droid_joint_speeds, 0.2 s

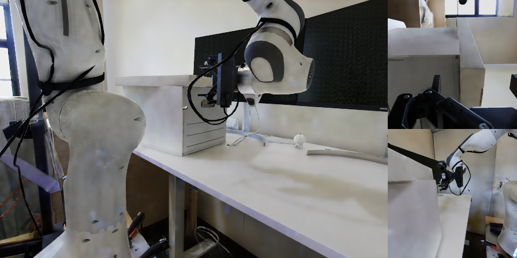R joints 14 -13 -28 -139 67 73 -38, 362 174 278, -24 97 -3, 1 3 100, 88. Camera -59 -438 248, 54 82 -18, 84 -55 2

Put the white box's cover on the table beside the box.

[-0.01, -0.03, 0.01, -0.02, 0.00, 0.03, 0.01, 0.00]
